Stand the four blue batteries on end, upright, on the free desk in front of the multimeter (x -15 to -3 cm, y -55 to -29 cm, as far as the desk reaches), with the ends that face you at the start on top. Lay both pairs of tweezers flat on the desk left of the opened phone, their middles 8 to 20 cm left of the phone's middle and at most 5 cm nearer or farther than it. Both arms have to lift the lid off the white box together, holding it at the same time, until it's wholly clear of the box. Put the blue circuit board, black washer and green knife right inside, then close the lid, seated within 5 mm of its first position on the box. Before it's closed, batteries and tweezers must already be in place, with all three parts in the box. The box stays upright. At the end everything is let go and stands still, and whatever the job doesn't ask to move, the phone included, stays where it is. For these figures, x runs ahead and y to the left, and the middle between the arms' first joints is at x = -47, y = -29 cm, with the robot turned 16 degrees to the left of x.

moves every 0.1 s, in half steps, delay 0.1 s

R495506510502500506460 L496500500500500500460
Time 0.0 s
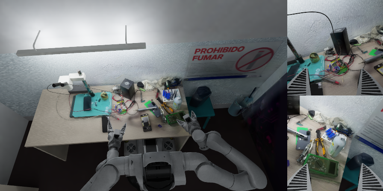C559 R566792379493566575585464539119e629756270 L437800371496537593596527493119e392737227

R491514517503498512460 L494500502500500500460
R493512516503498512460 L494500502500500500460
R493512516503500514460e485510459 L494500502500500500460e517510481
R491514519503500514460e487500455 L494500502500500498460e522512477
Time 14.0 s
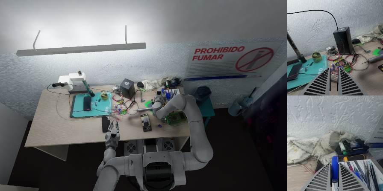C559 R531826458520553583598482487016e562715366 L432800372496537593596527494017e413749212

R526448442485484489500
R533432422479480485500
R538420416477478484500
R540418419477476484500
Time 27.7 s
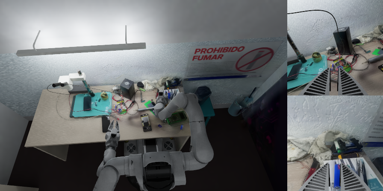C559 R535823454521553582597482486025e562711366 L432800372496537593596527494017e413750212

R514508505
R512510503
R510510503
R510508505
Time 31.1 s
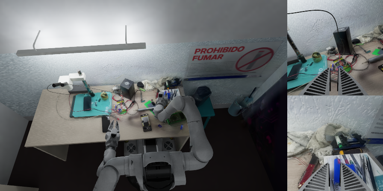C559 R535832456522551583597482485025e561721366 L432800372496537593596527494017e413750212

R496504496
R511504493
R519504491
R517504493
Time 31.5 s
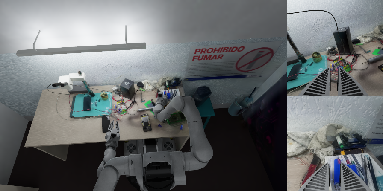C559 R535832456522552583597482485025e560721366 L432800372496537593596527494017e413750212

R506502500
R500504502
R502506502
R500506500
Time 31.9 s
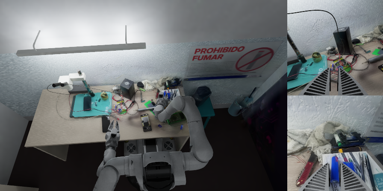C559 R536834455523552582597482485025e561721366 L432800372496537593596527494017e413750212

R500504500502500502494
R500500500502500502494
R500500500500502500489
R500500500500502500490
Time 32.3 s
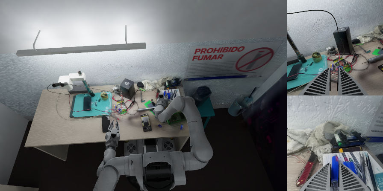C559 R536834455522552583597483485018e561722366 L432800372496537593596527494017e413750212

R500502498500500500491
R500502496500500500492
R500500498500500500495
R502500500500500500504
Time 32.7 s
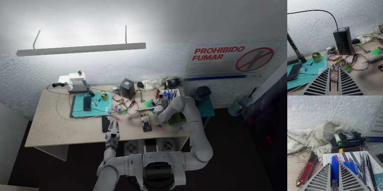C559 R536834455522552583597483485016e561722366 L432800372496537593596527494017e413750212

R500486498
R498470496
R496458498
R496454500
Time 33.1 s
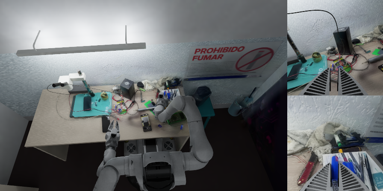C559 R536831454522552583597482485016e561719366 L432800372496537593596527494017e413750212

R500470502
R502486504
R502496502
R502496502
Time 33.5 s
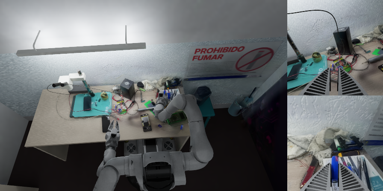C559 R536827454522552583597483485016e562715366 L432800372496537593596527494017e413750212

R502496502
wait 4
R505488482494496496500
R508476464488492493500
R516452443481486487500
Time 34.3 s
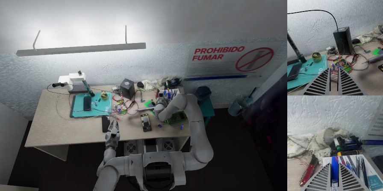C559 R536826452522554582597480487016e563711366 L432800372496537593596527494017e413750212

R519438427475480484500
R519428421473476482500
R523426421475478482500
R525426422475478482500
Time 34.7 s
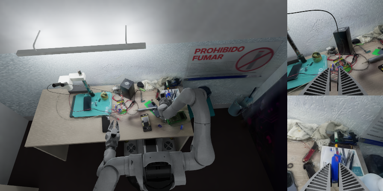C559 R539816436517566573595469505016e569689359 L432800372496537593596527494017e413750212

R525428422473478482500
R527428422473478480500e552406421
R523428421475478482500e553422421
R519432423475478484500
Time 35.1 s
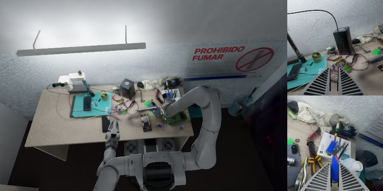C559 R545803418517577561587459527016e576668346 L432800372496537593596527494017e413750212

R517434423475476482500
R514456445481482485500
R510480465485488489500e525494482
R508494474486490493500e526508498
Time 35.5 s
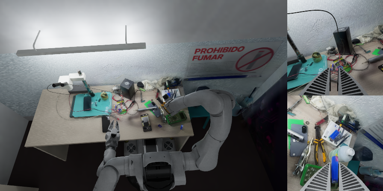C559 R548794405518584551577456545016e581658333 L432800372496537593596527494017e413750212

R508498474486490493500
R503500484492492495500
R503504490492490493500
R503514484487488491500
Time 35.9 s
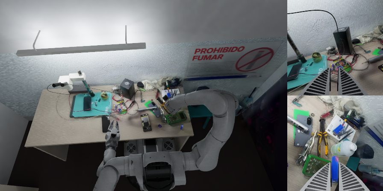C559 R549793400519587545573456553016e583658333 L432800372496537593596527494017e413750212

R505518478485486489500
R505516482487490491500e497512518
R503520482487490491500e496516522
R505526484487488491500
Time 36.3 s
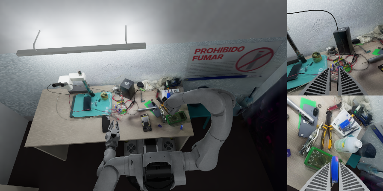C559 R550796396522590538565457563016e581659335 L432800372496537593596527494017e413750212

R505528482485488491500
R503526482485488491500
R503526482487488491500
R505528482487488491500
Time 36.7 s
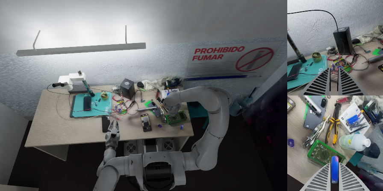C559 R551800392525592532557460572016e579662339 L432800372496537593596527494017e413750212

R505528482485488491500
R505528482485488491500
R505528482485488491500
R505528480485488491500
